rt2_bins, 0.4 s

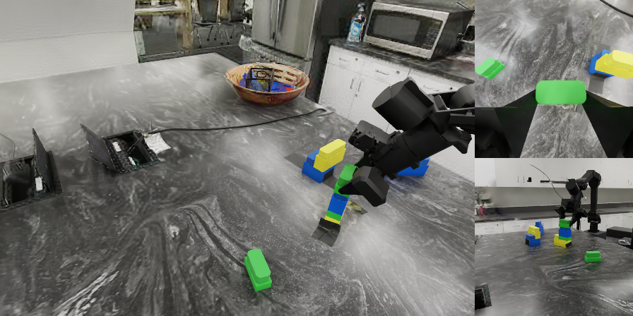R 427 67 125, 56 1 -83, 2 -100 1, 58. Camera 386 575 494, 43 -69 -58, -84 -55 4

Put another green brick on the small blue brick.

0 128 128 118 128 128 128 205
